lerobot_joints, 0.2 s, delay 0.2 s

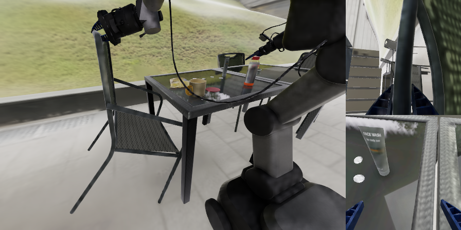R joints 7 -28 -10 -111 131 -47 67, 433 -307 145, 78 23 -58, 26 -96 -3, 102. L joints -8 70 -13 -85 -15 55 70, 448 706 295, 58 78 -23, 5 -31 -95, 21. Camera -294 635 249, 81 -32 -49, -38 -92 -2
{"right_j1.pos": 6.9, "right_j2.pos": -27.7, "right_j3.pos": -9.5, "right_j4.pos": -110.9, "right_j5.pos": 131.1, "right_j6.pos": -46.9, "right_j7.pos": 67.3, "right_grip.pos": 100, "left_j1.pos": -8.0, "left_j2.pos": 69.7, "left_j3.pos": -13.0, "left_j4.pos": -84.7, "left_j5.pos": -15.1, "left_j6.pos": 55.3, "left_j7.pos": 70.2, "left_grip.pos": 21}

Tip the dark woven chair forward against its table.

{"right_j1.pos": 6.9, "right_j2.pos": -27.7, "right_j3.pos": -9.5, "right_j4.pos": -110.9, "right_j5.pos": 131.1, "right_j6.pos": -46.9, "right_j7.pos": 67.3, "right_grip.pos": 100, "left_j1.pos": -7.0, "left_j2.pos": 68.5, "left_j3.pos": -13.9, "left_j4.pos": -90.6, "left_j5.pos": -15.2, "left_j6.pos": 60.6, "left_j7.pos": 71.2, "left_grip.pos": 0}
